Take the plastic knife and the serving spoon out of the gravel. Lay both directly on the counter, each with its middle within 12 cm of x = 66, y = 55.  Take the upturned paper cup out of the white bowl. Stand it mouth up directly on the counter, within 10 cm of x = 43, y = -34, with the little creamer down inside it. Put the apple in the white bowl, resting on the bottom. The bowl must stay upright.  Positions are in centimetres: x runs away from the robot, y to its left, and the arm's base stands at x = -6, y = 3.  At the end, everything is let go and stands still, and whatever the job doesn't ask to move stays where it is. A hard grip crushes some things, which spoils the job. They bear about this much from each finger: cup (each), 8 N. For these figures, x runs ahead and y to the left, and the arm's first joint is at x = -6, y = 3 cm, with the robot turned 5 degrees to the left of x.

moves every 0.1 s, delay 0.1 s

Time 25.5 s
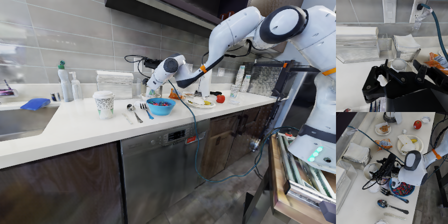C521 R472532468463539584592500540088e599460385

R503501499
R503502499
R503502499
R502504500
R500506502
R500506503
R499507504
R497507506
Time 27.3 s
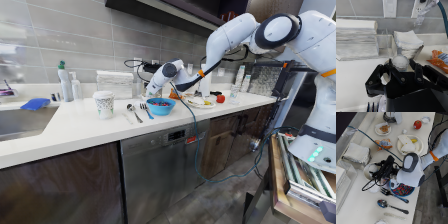C521 R471539470464540584592499540068e597465386

R497507505
R497507504
R497506504
R497505504
R497504504
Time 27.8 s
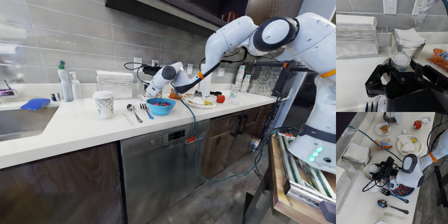C521 R471542470464541584592498540068e596467386

R497504504
R498504504
R498504504
R498504504501500503500
R497504504501500503500
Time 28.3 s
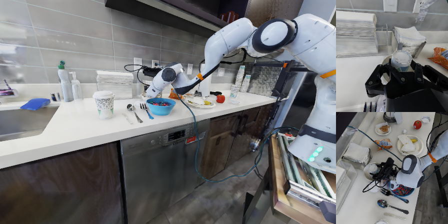C521 R471545470464541584591498540068e596468387

R497504503501500503500
R497505503501500503500
R497507503501500503500
R497509502500500503500
R498510502500501503500
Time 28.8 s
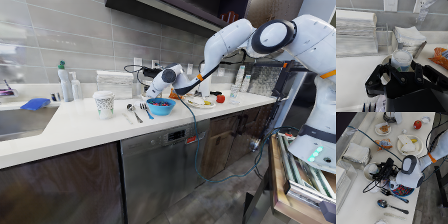C521 R471545470464540584591497541068e595469387

R498512502500501503500
R498513502500501503500
R499514501500501503500
R499515501500501503500
R500500500500500500500
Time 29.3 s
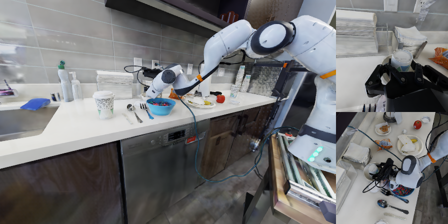C521 R470545470463540584591497541068e595469387

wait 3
R500492500
R500484500
R500470500
R501459500
R502454500
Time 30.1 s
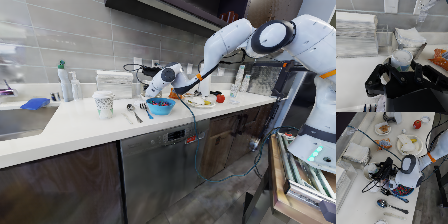C521 R470541471463539584591497541068e596468386

R504454499
R505469498
R507484497
R508497497
R509503496
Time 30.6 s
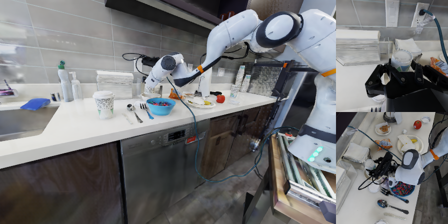C521 R468528471462538585591497541068e598463386

R508503496
R508501497
R507499497
R506498498
R504498499
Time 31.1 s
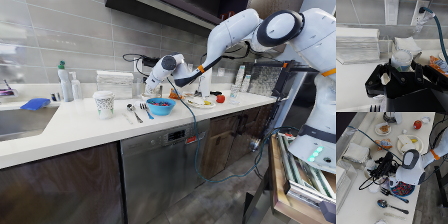C521 R470530470463539584591497541068e598462386

R503499500
hold
hold
R499501501
R498501501
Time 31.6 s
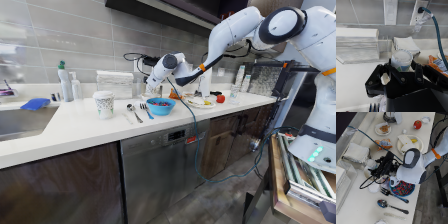C521 R471529470463540584591497541068e599461386

R498500501
R498500501
R498500501
R498500501
R498500501
R498500501
R498500501
R498500501
R498500501
R498500501
R498500501
R498500501
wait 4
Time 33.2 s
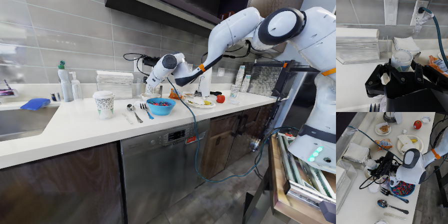C521 R470529470463540584591497541068e599461386

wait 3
R502492497502500500500
R503484493504500500500
R505470479511499498500
R508457465517497495500
R512455443525497492500
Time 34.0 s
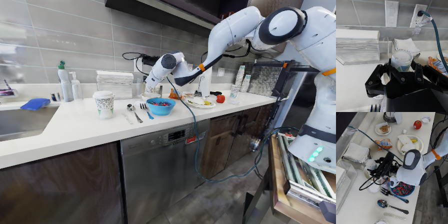C521 R469525467464535586591493541068e598460381

R518458427531498490500
R523470416534500489500
R526480412536501490500
R530487419536501489500
R532490428536500488500
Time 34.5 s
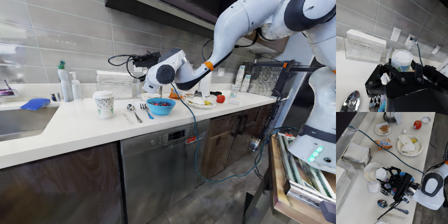C521 R472515437468503595588463531068e597454365

R538491446535498484500
R542491460534496481500
R549492478533494478500
R556491489532493476500
R567490503530491474500
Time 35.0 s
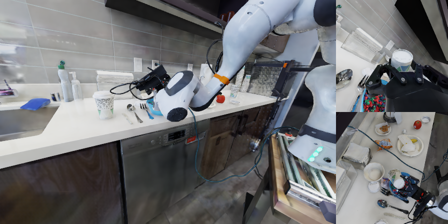C521 R483515420465474590577438512068e597453352

R575489511528490473500
R584490521525491471500
R590493526523492470500
R592497532516495468500
R591501536511498467500
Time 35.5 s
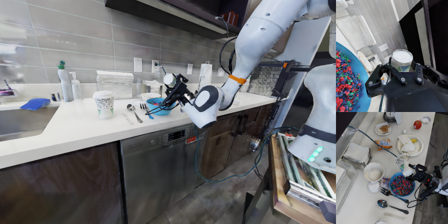C521 R509515429446458573548414486068e605443353

R586504540501503466500
R580508544492506466500
R578511544488511466500
R579512543488513466500
R584514539492514467500
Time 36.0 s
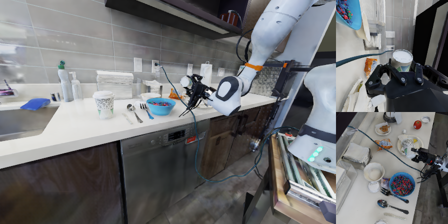C521 R532518447442478579512403481068e620430360

R588517534496513467500
R591519530500512467500
R592522527503512467500
R592523524505511467500
R592523522506511467500
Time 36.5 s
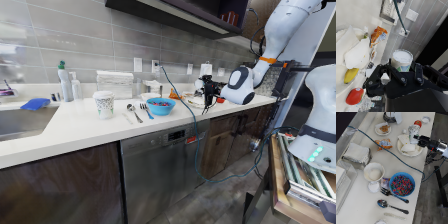C521 R565523465458496591464409479068e637422368

R591522520507510467500
R591520519508510467500
R591519518509510467500
R591520517509510466500
R589523517508510466500
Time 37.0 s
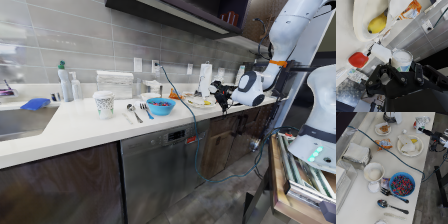C521 R593528476472498596429433478068e641421372

R588526518507510465500
R583531518506510466500
R580534518505509466500e435533510
R567536515504507470500e422542507
R556535514503506474500
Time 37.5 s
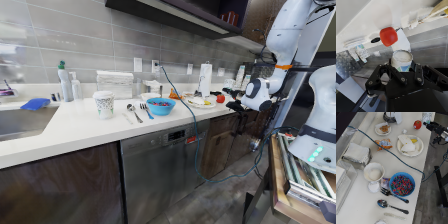C521 R627537486488497599404474488068e631427377

R540532512503504479500
R532531511502503483500e428558500
R526532508501502488500e435559499
R522535506500502491500
R517534504498501495500
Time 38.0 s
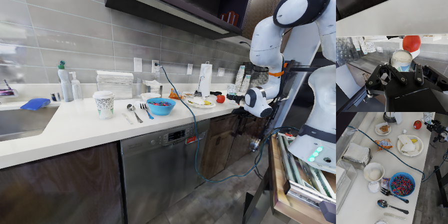C521 R637546491493494600400498492068e609443379

R515531503497501497500e464546500
R515525499497502500500e474535497
R514520495497502502500
R512517491497502503500
R512514488497502503500
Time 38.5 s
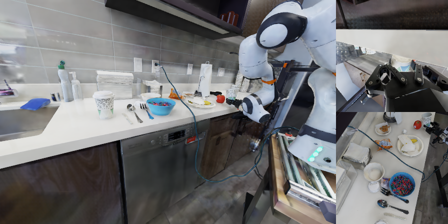C521 R638554491491494599400503491068e599456379

R513510488497502503500
R513508488497502503500e493507491
R512506490497502503500e495505492
R512506491497502503500
R512506492496502503500
